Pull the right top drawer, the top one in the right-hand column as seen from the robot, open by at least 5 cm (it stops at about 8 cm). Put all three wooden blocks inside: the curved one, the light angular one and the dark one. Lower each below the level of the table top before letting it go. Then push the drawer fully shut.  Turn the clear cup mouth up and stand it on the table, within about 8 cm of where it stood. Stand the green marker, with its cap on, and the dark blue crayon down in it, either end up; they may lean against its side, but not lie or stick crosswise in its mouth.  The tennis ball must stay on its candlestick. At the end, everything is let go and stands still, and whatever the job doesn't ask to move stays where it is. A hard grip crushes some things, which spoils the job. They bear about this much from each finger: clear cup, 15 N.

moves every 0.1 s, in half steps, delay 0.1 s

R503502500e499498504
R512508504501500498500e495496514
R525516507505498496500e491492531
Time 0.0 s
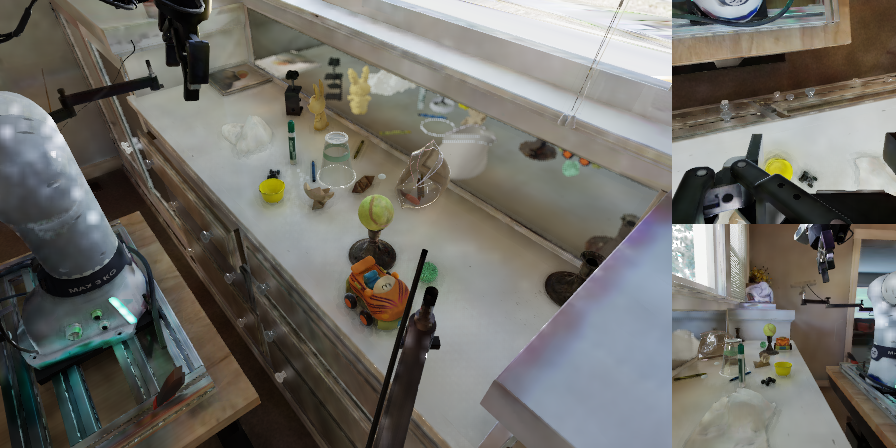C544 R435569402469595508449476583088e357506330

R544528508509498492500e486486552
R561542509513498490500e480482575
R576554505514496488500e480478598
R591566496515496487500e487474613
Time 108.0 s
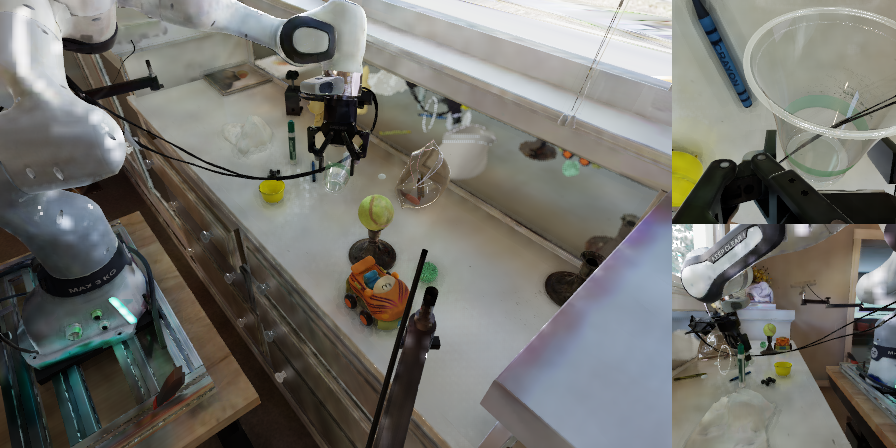C544 R497638439493593464598500482069e388543437

R501454516538504496500
R497460518544504496500
R492466517546504495500
R489470517546504495500
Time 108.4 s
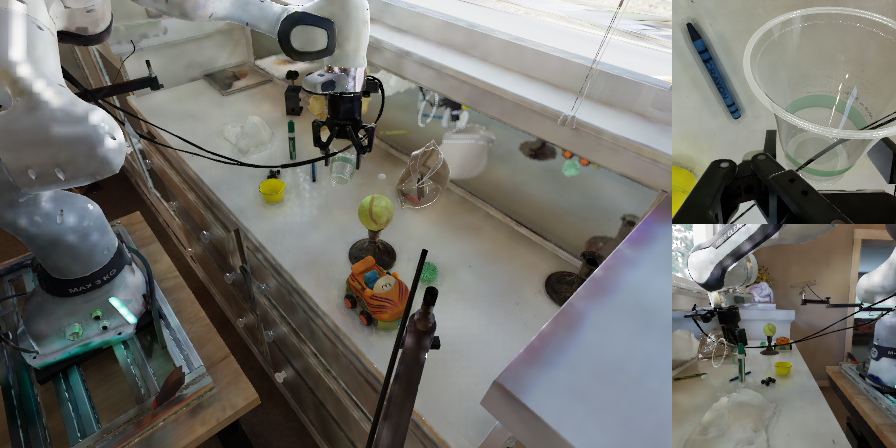C544 R500635442497598481598498478069e387538435

R488474516548502494500
R487476518548502494500
R487478518548502494500
R487478520548502494500
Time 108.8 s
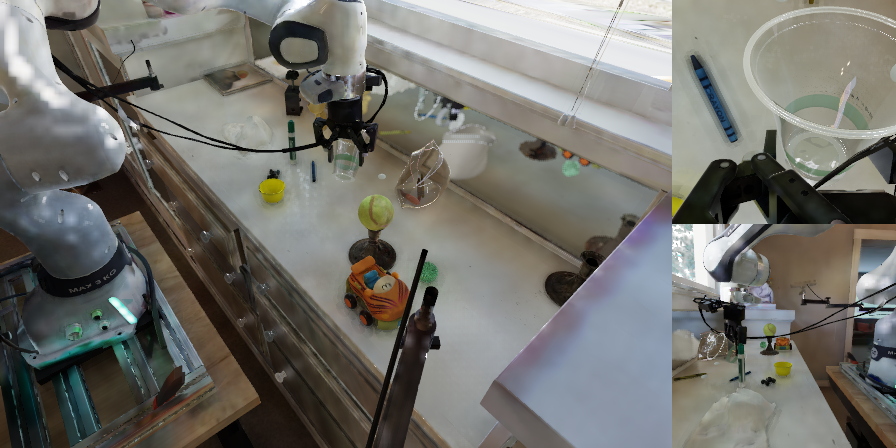C544 R502634444503600503597498474069e386532431

R489480522548502494500
R489482522549500492500
R489484524549500492500
R488488526549500492500
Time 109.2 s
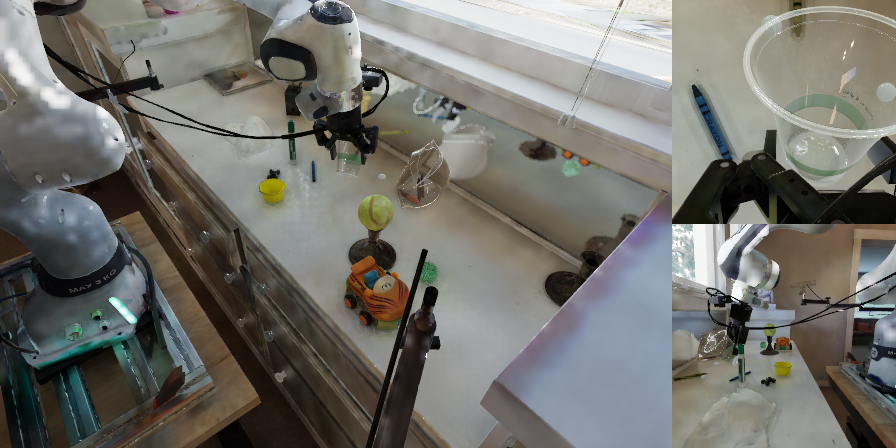C544 R504633447510596526595498470069e386525427

R488492529549500492500
R490492530546498492500
R493494530544498491500
R498492529543498490500
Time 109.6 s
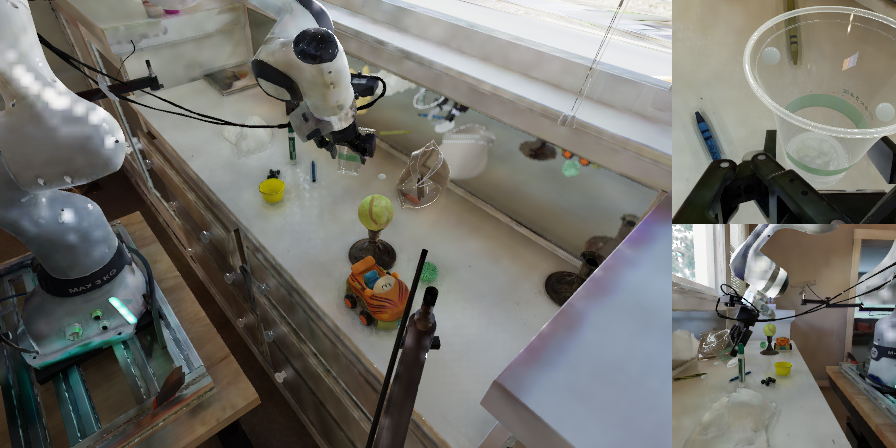C544 R504634449518587546594498467069e389520423

R501492528544498488500
R504492531545500487500
R505492534548498486500
R504492538552498484500
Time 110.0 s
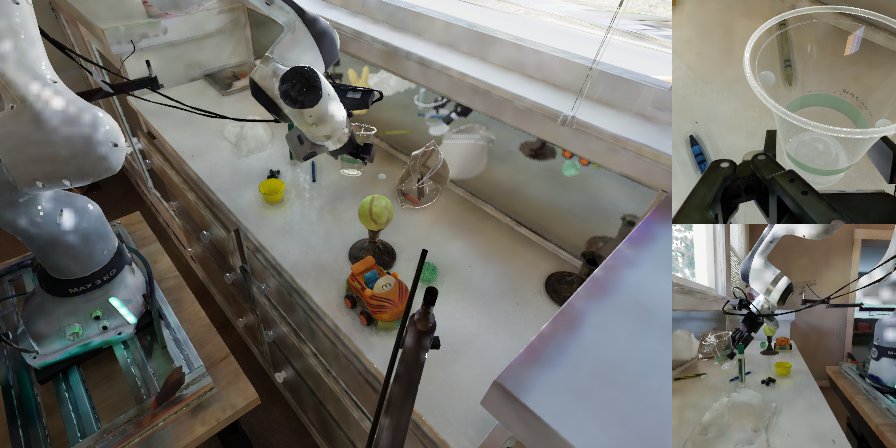C544 R505635451525577559593498463069e393518421

R505492539553498483500
R501486531541496486500
R499482524526494492500
R497476523516492495500
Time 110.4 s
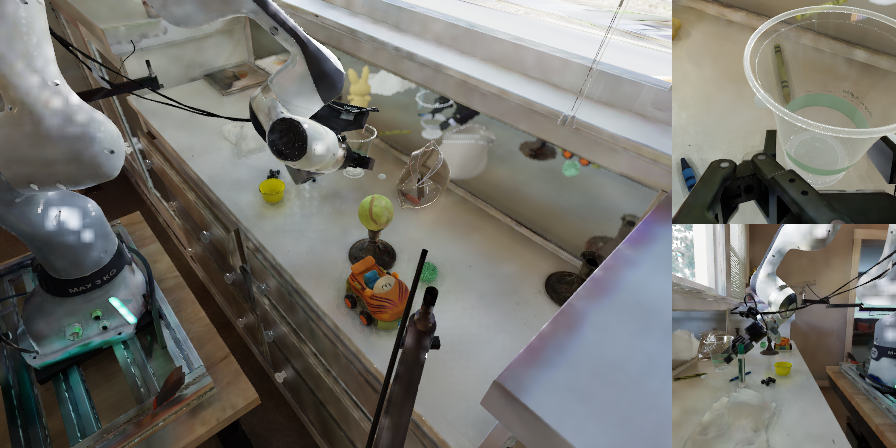C544 R507638453533559574592499460070e399518421

R495474526512492497500
R492482527511492498500
R493492525511492498500
R495502519508494499500
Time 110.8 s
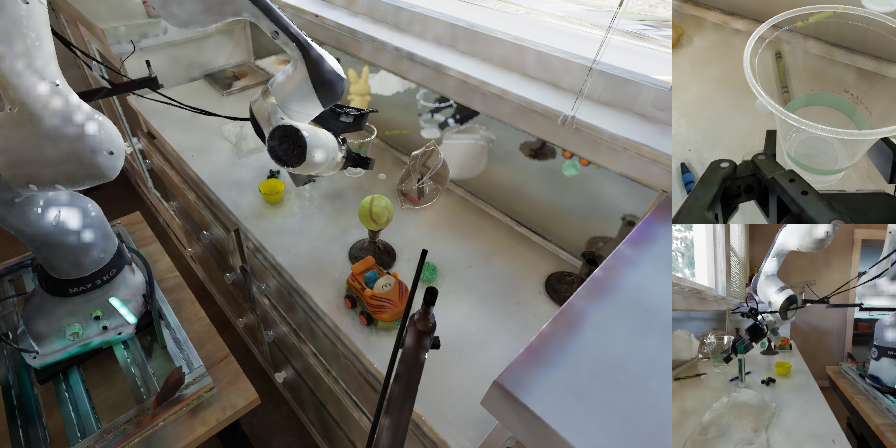C544 R507637454533557576592499460070e401518421

R498510513507494498500
R500506513506494499500
R499502512504494498500
R500498513503494500500
